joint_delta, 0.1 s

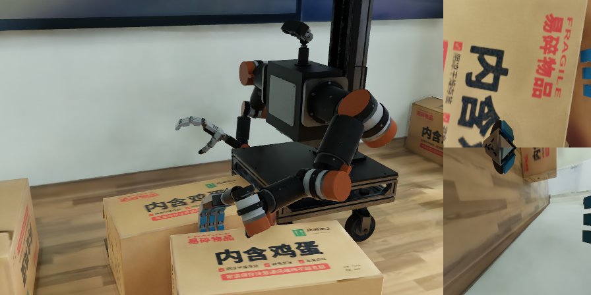R joints 92 -55 14 61 -99 -113 -30, 329 -520 319, 64 -10 -76, -49 71 -51, 141, tips -101 -34 150, -164 -200 127, -134 -218 125, -104 -236 124. L joints -133 -66 -94 42 -70 -106 -76, 463 420 333, -2 45 -89, 51 -76 -39, 144, tips -105 35 147, -157 205 127, -127 221 126, -94 234 127. Camera 938 1619 1111, -32 -88 -34, -94 34 0

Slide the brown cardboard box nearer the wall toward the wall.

R534547485470502589494500t500500500i500499500m499499499r500500500 L455475532441567530484501t501500500i500500500m500500500
